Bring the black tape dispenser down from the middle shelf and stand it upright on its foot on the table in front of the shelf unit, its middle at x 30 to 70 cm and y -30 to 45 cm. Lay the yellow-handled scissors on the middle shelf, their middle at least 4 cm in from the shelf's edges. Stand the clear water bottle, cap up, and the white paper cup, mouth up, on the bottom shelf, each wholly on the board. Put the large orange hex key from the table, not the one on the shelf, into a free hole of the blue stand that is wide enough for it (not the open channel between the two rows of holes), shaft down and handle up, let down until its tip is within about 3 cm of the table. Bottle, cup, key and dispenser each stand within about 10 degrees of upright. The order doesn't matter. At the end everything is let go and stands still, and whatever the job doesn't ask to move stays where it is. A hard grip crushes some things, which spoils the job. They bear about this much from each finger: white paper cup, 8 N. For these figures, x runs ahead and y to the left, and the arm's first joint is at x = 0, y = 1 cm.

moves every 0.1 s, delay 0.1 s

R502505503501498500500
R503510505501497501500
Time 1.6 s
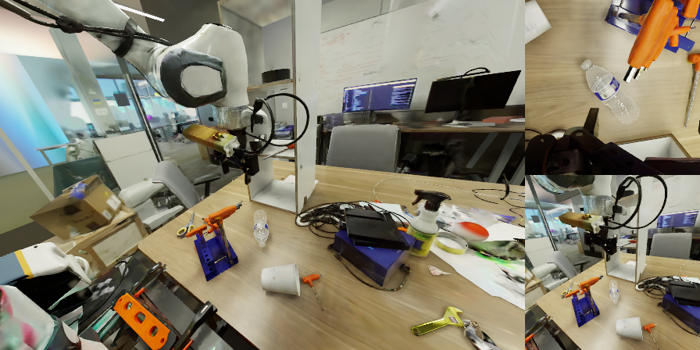C524 R472556362488598517420480556082e407440272

R510523515503494502500
R518534524504491504500
R527548535505488506500
R535558542505485507500
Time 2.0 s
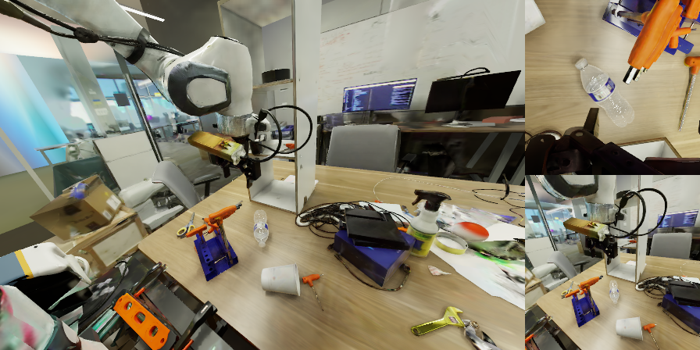C524 R472562364484597519417477551082e410441277

R535569545505482506500
R533577545505479504500
R527583541505477503500
R523584538505476501500
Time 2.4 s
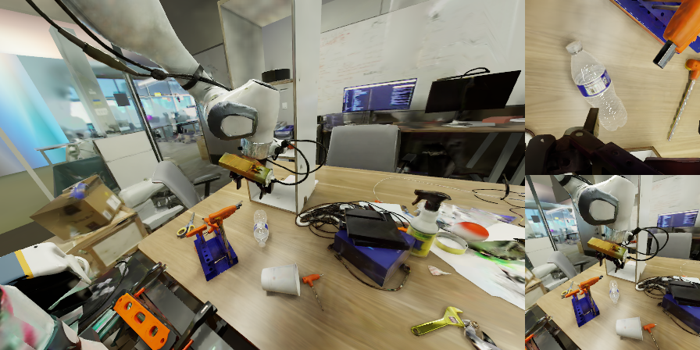C524 R478580374474595520411469534082e423448297

R518580535505476501500
R515575534506477500500
R513563530506480500500
R512553527506483500500
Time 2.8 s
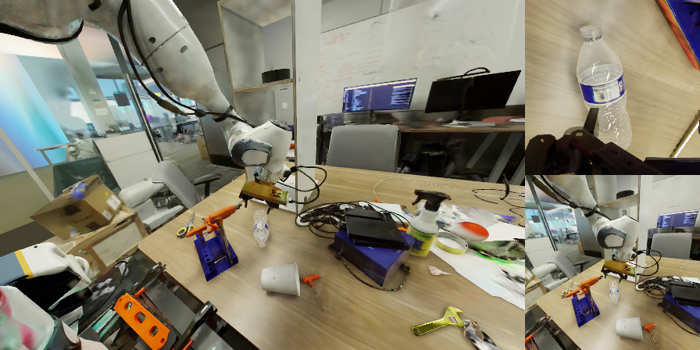C524 R481603381468594515406466511082e435461314

R511538522505488500500
R510526519505491500500
R509513515504495499500
R508505512504497499500
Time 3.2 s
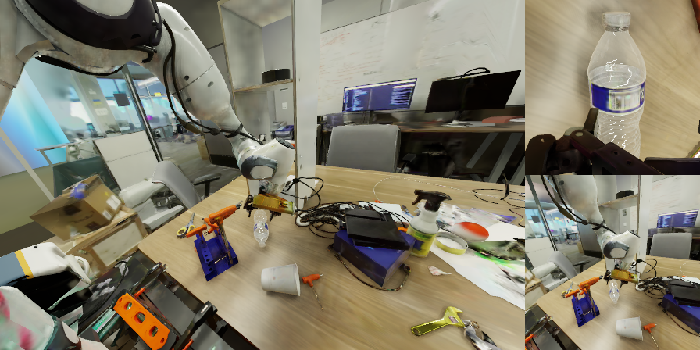C524 R482615384466593513406466498082e441470321

R506501510503499499500
R506499508503500500500
R505499507
R505500506
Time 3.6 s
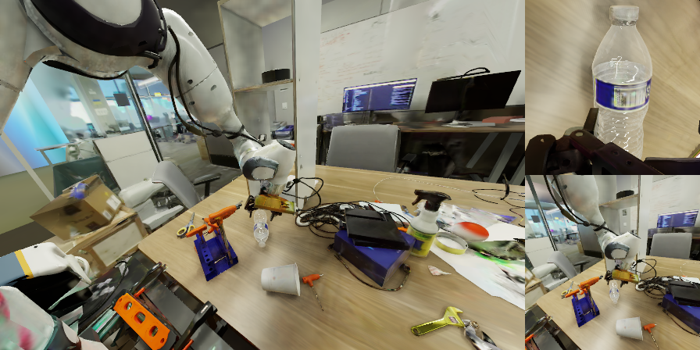C524 R483616386466593514406466496082e441471321

R504500505
R503501504
R501502503
R500501502
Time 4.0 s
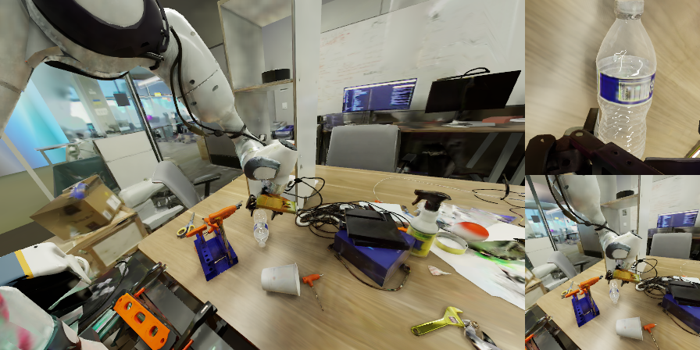C524 R484616387466593516406466496082e442472321

hold
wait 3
R499504500
R499509500
R497522501
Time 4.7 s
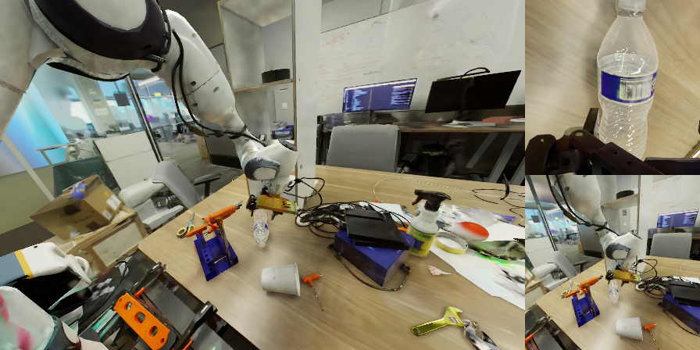C524 R484616387466593516406466496082e443473322

R495532502
R494538503
R495540503
R497535503
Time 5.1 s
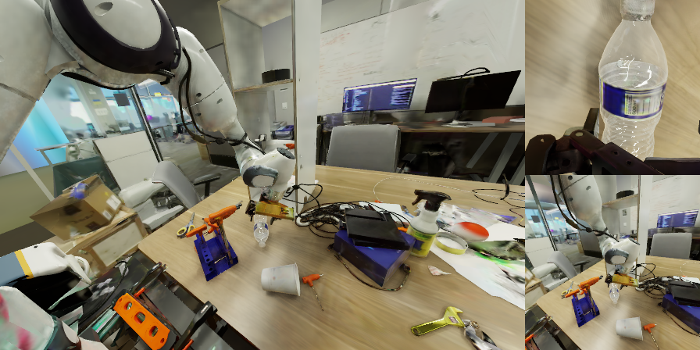C524 R482624388466593516406466496082e444477324

R498530504
R500522504
R500516504
R501509503
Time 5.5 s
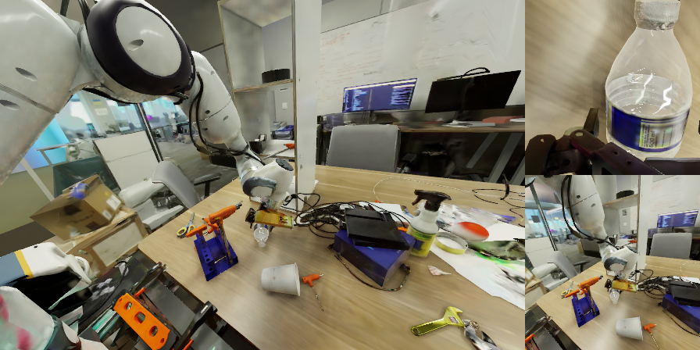C524 R481633388466593515406466496082e446482327

R501504502
R502501502501499499460
R501500501501499499460
R501500501500500500460
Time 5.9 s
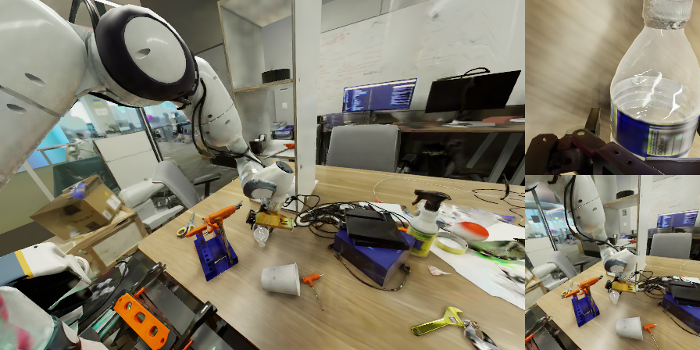C524 R481635389466593515406467496075e447484327

R500500500500500500460
R500500500500500500460
R499500499500500500460
R499496499500500500460
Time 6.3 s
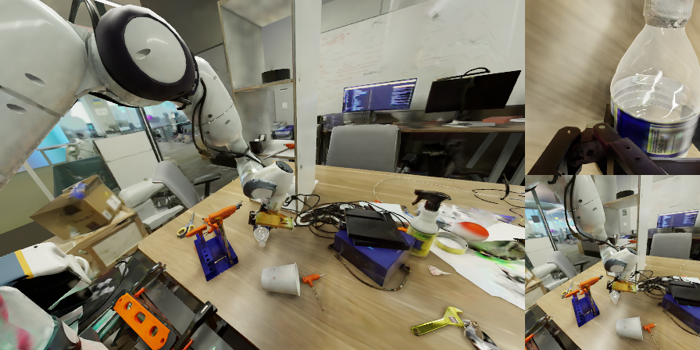C524 R481635389466593516406467495056e447484327

R500492499500500501460
R501480501500503503490
R503469503500505506490
R505459506500510511490
